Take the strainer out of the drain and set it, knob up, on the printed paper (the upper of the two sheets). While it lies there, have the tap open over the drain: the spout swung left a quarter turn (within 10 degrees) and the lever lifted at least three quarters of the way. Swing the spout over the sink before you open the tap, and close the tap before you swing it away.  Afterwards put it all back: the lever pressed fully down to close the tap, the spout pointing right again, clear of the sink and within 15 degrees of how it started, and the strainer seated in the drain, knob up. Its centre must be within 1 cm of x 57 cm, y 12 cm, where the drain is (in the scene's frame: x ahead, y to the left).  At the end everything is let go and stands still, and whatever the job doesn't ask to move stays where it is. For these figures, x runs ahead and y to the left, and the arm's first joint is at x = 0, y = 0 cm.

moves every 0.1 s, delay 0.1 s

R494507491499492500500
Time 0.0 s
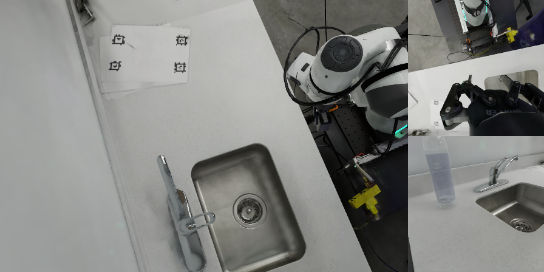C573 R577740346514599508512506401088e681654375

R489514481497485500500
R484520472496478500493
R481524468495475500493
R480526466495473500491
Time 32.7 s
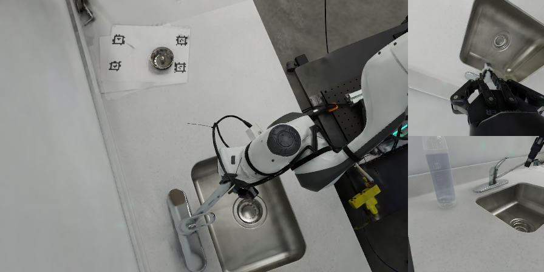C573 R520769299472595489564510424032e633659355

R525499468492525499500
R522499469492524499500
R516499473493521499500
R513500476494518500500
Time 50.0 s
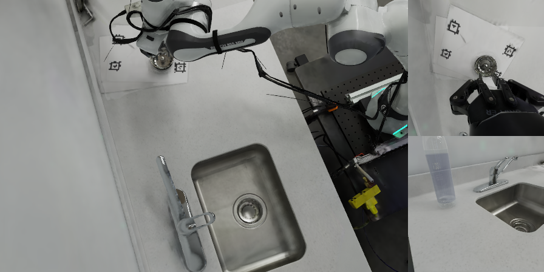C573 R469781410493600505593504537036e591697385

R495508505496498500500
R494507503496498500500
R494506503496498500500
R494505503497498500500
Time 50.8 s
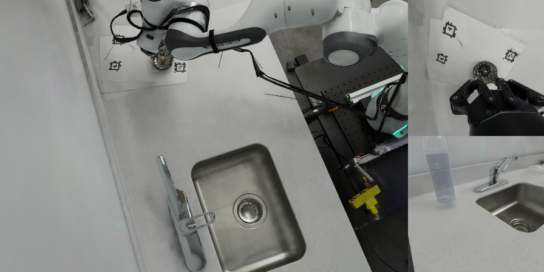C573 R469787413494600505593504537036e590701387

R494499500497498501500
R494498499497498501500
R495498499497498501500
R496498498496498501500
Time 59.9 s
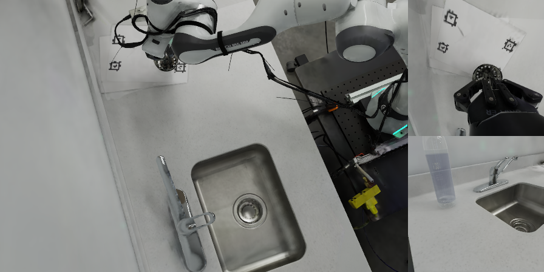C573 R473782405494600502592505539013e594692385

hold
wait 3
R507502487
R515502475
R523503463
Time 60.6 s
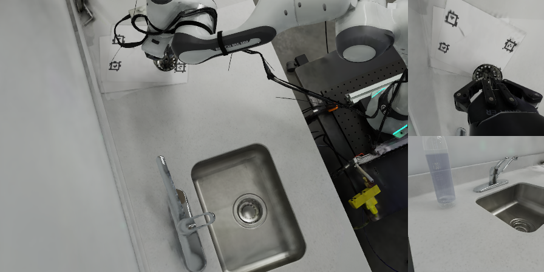C573 R473782404493600502592505539013e594691384

R530501457
R536498455499500499490
R539497456
R541496458
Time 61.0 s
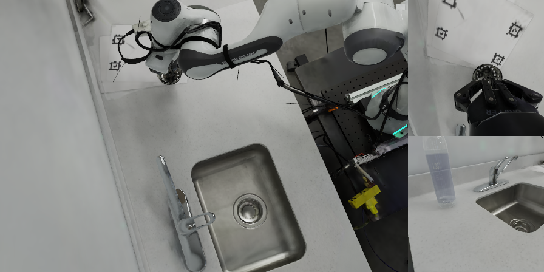C573 R477783393494600502592505539013e597687380

R541497458
R542498457
R542498458500500499490
R542499458
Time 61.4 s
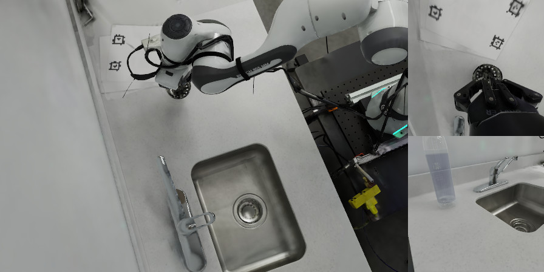C573 R484783380495600501592504538013e602680376

R541498459
R540499460
R540499460
R540498460
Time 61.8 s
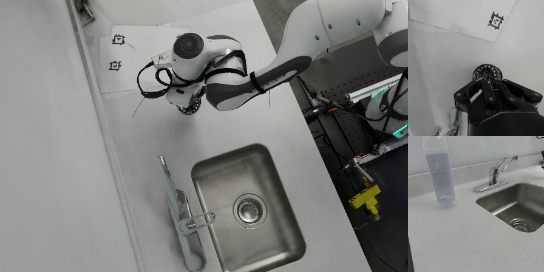C573 R492783367497600500592503538013e607674372

R540498461501500500490
R540498461
R539498462
R538499462
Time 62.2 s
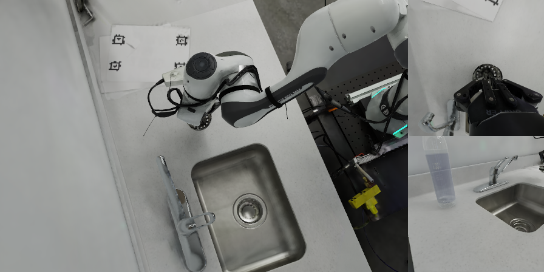C573 R500783354498600500592502538013e612670369

R538499462501500500490
R538499462
R537499463
R537499463
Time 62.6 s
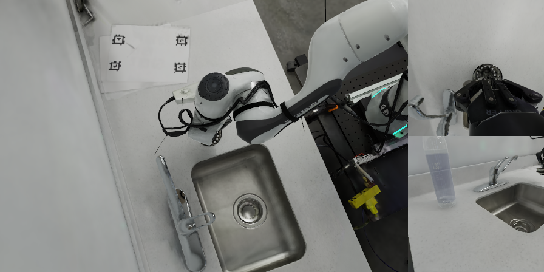C573 R508783341499600500593501538013e616667366

R538499464
R537499464501500501490
R537499464
R536499464
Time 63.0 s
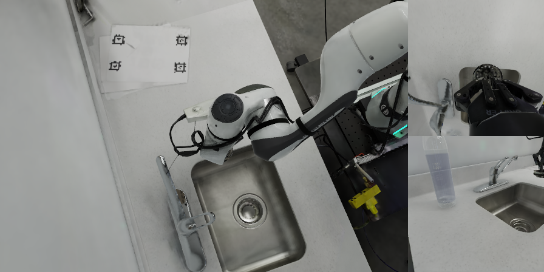C573 R516783328499600500593501538013e619665362

R536499465501499501490
R536499465
R535499466
R535501466501500501490
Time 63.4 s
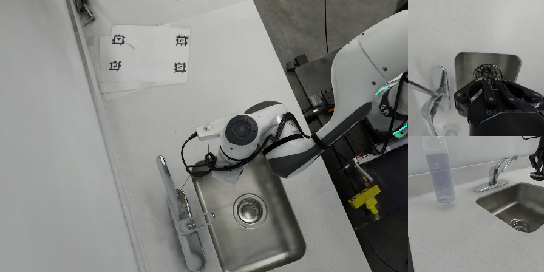C573 R524783315500600499592500538013e622664360

R534504466
R533509467
R532513468501500501490
R531520470
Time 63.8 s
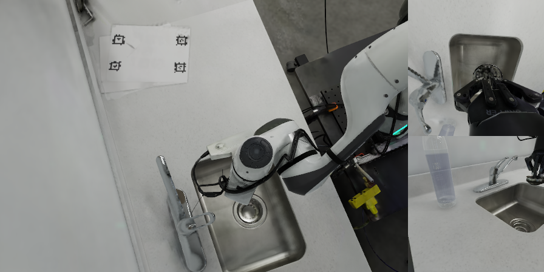C573 R532785303501600499593499538013e623664357

R528527472
R524536476
R520543479500499500490
R516548485
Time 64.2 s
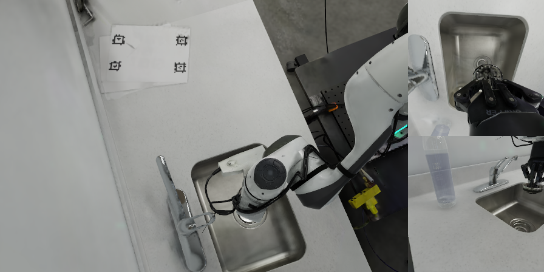C573 R539791294501600500593499538013e622665353

R513550489
R509552493
R507552496
R505552499
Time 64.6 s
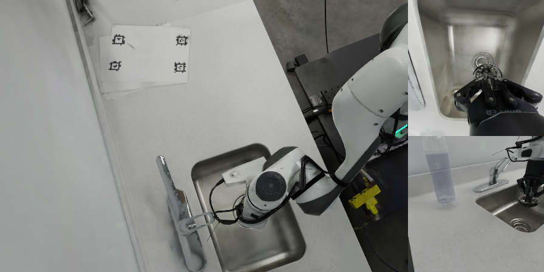C573 R542805290502600500593498538013e616670350

R504552500
R503551500
R502550499
R501550498
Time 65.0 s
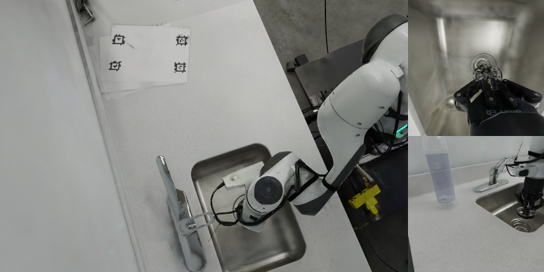C573 R543820290502600500593498538013e609677347

R500550497
R499544497
R498537496
R498529496
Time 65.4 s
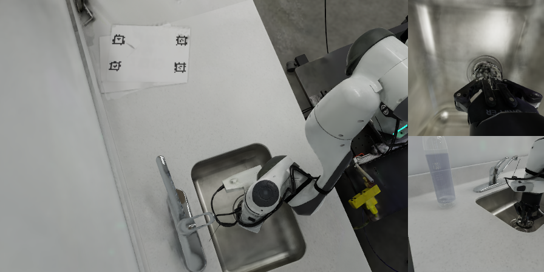C573 R543834291502600500593498538013e603684344

R498523496
R499518496
R500516497
R501511498500499501516
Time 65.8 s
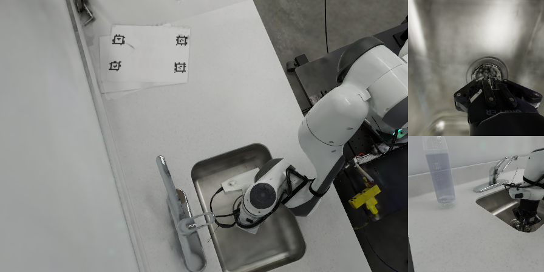C573 R543841290502600500593498538013e600689342

R501507499500499501516
R501503498500499501516
R501501498500500502508
R501501499
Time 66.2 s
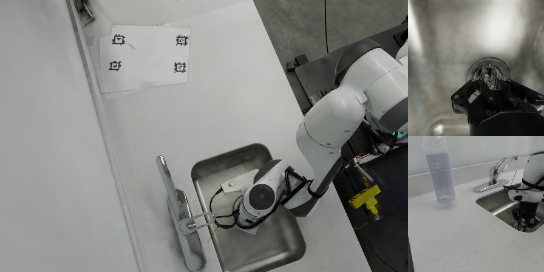C573 R542843290502600500592498538029e599691341

R502501499
R503501500
R503501501
R503501502
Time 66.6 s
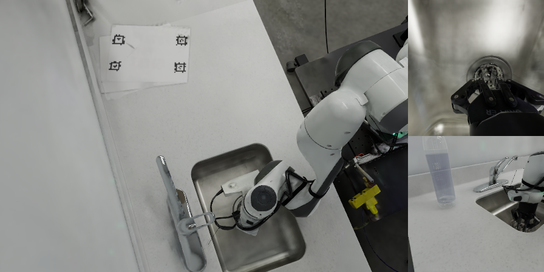C573 R542843289501600500592499538029e600691341

R503500502
R502499502
R502485501
R501472501
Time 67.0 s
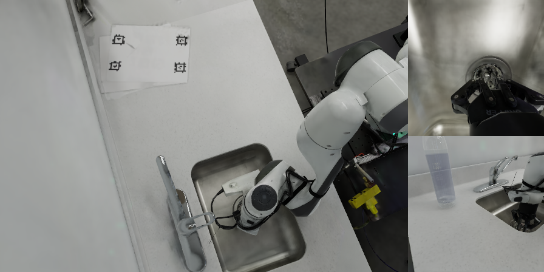C573 R543843290500600500592500538029e600691341

R501457501500500499506
R503447501500500499506
R507441502500500498519
R509440503500500497513
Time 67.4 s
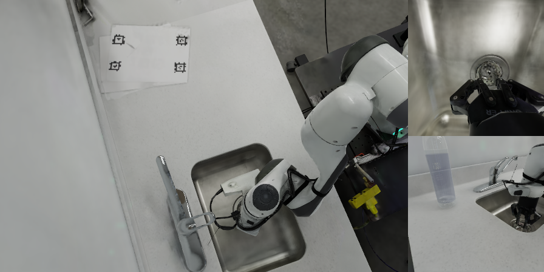C573 R541835289498600500592502538036e603686343

R511441504500500496525
R512442504500500496516
R512443504500499496527
R512444504500499496520
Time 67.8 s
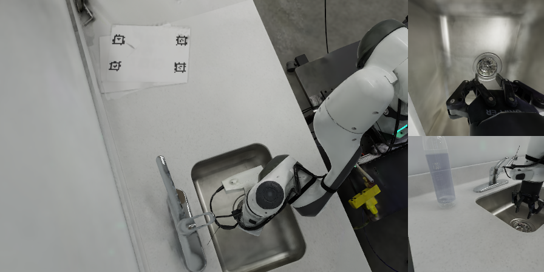C573 R540819288498600500593502537059e609677346

R512444504500498496525
R512444503500498496516
R512459503500498497513
R511474503499498497507
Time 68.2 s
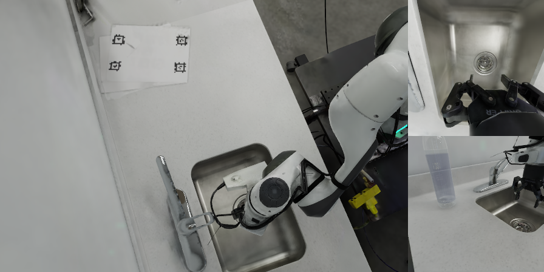C573 R540805288498600501593502537085e615671349

R512487504499498496500
R511495504499499495500
R510496503499499495500
R509495502499498496500
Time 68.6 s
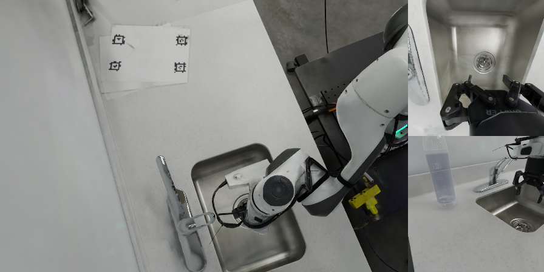C573 R541801288498600501593502537088e618668350

R506495501499498497500
R504495501
R503496500
R502498500
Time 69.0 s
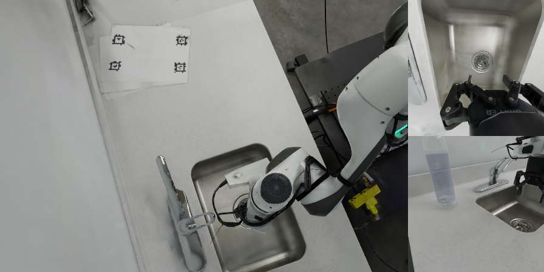C573 R543800289501600500592499538088e619668351

hold
hold
hold
hold
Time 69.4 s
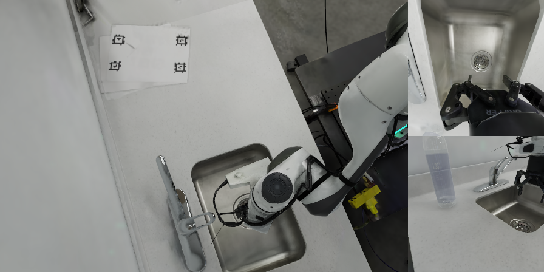C573 R544800289501600500592499539088e619667351

hold
hold
hold
hold
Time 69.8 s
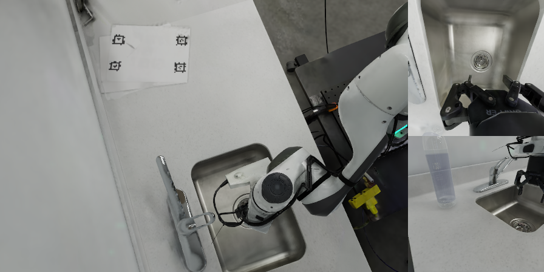C573 R544800289501600500592499539088e619667351

hold
hold
hold
hold
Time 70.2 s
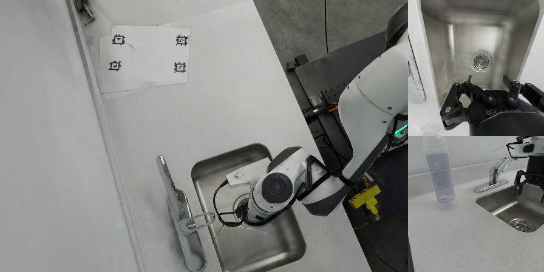C573 R544800289501600500592499539088e619667351

hold
hold
hold
hold
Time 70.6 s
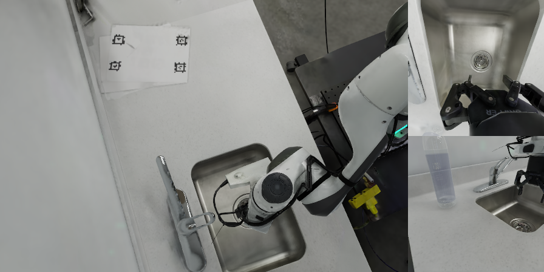C573 R544800289501600500592499539088e619667351

done
